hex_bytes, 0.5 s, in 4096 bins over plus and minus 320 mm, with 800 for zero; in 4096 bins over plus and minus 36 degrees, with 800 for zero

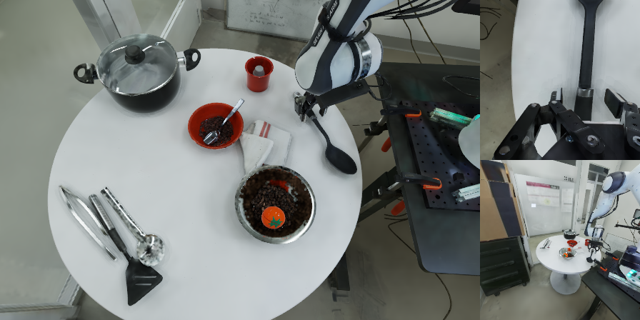R 229 693 504, 6 99 -13, -93 1 -36, 57. Camera 718, 0 89 45, 100 0 0

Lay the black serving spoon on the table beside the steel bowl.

8007FC8008008008004B3
